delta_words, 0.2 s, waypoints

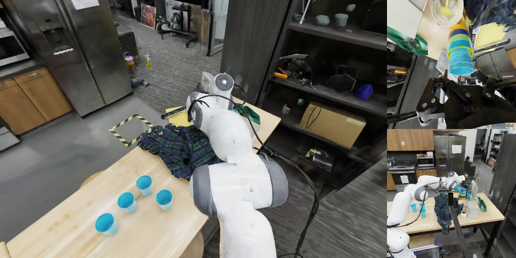R 108 610 818, -3 72 69, -100 -1 -3, 88. Camera 904, 1 73 68, 100 -1 0

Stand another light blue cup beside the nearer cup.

R right 2 away 5 tipaway 1 open 1
